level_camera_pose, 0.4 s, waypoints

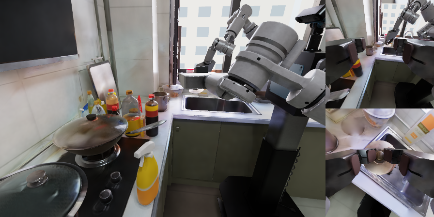R 282 370 1351, -9 80 59, 87 -22 44, 19. L 140 147 736, -1 14 99, 100 1 1, 100. Camera 767, 0 38 92, 100 0 0
R571592588491580559587478544019 L535537434499514599600501501100

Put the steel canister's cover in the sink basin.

R574592590491579560588477542018 L536538435500514599600500500101
